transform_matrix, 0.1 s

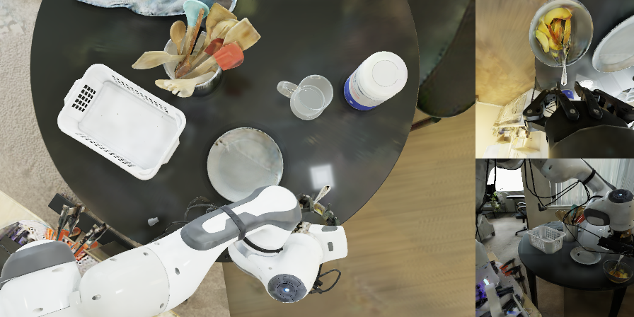R 593 -424 143, 53 -1 -85, 0 100 -1, 42. Camera 506 -248 1385, 5 4 -100, 57 -82 0
matrix: -0.850 0.001 0.526 0.593 -0.003 1.000 -0.007 -0.424 -0.526 -0.007 -0.850 0.143; gripper: 0.042

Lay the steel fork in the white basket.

matrix: -0.850 -0.002 0.526 0.605 -0.004 1.000 -0.004 -0.424 -0.526 -0.005 -0.850 0.124
